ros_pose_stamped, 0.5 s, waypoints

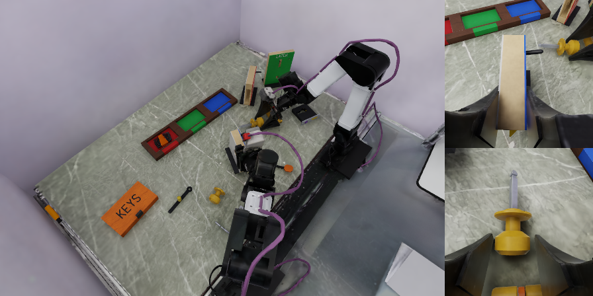R 312 -193 24, 43 80 -42, 88 -47 2, 56. L 242 19 134, 85 -47 -24, -48 -88 3, 30. Camera -47 446 939, 36 -41 -84, -75 -67 0
right_pose: {position: {x: 0.3119, y: -0.1925, z: 0.0239}, orientation: {x: -0.720, y: -0.436, z: -0.466, w: 0.272}}
right_gripper: {position: 0.0561}
left_pose: {position: {x: 0.2420, y: 0.0187, z: 0.1337}, orientation: {x: 0.764, y: -0.185, z: 0.595, w: 0.165}}
left_gripper: {position: 0.0299}

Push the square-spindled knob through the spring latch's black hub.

right_pose: {position: {x: 0.3127, y: -0.1930, z: 0.0226}, orientation: {x: -0.726, y: -0.436, z: -0.459, w: 0.270}}
right_gripper: {position: 0.0511}
left_pose: {position: {x: 0.2419, y: 0.0187, z: 0.1333}, orientation: {x: 0.764, y: -0.186, z: 0.595, w: 0.165}}
left_gripper: {position: 0.0000}
